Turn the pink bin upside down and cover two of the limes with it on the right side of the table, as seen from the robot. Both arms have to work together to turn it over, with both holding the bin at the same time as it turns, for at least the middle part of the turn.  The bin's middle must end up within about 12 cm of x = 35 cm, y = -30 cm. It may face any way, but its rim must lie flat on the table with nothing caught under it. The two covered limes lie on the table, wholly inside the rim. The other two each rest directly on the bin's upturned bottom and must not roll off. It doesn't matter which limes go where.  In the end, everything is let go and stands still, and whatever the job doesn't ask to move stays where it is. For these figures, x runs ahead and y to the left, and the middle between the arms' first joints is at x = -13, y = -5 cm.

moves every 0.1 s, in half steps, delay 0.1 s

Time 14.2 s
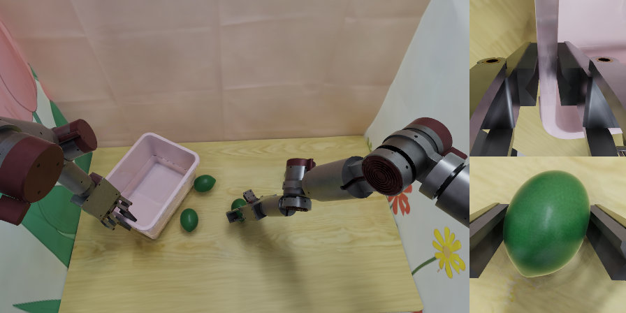C556 R505749365465587536585514550058e563612322 L430724344522597499548489587012e421582311

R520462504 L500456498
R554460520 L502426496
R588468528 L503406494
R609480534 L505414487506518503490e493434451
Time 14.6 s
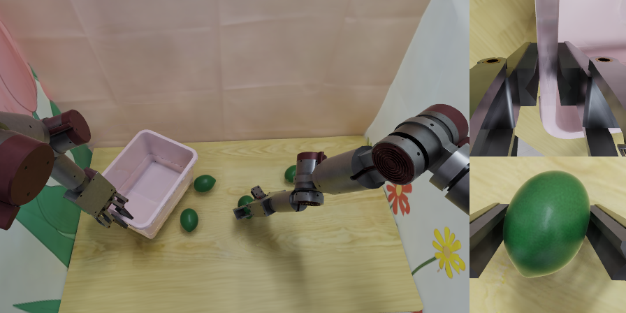C556 R516743366465587535585513551058e567606324 L430711342523597499547491588012e422574306

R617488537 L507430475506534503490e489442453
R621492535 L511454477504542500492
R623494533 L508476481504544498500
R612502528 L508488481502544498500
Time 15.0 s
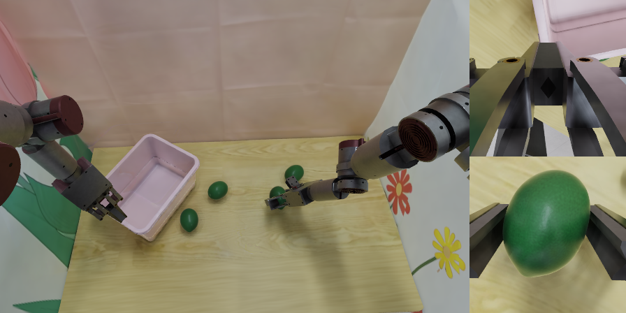C556 R541741373465587536585514550058e575601329 L431701337521598496571488569000e421566299

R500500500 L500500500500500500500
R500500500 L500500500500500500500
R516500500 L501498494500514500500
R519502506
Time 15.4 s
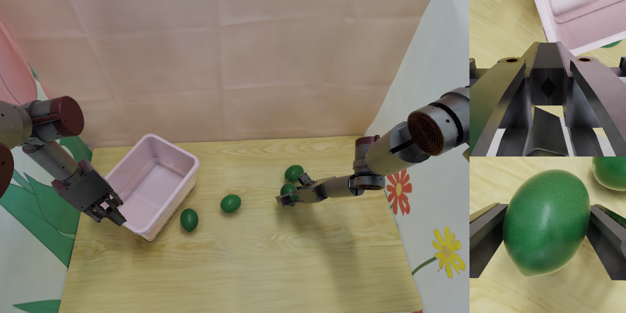C556 R548741375466587537586513549058e578601331 L431701335520598494576488563000e420565299

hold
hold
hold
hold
